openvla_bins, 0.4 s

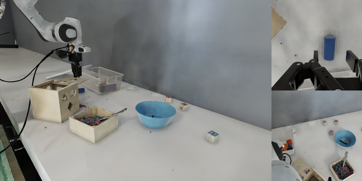R -360 -66 995, -4 94 33, -56 -29 78, 54. Camera 362, 5 -95 -32

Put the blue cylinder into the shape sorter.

128 128 128 128 128 128 156
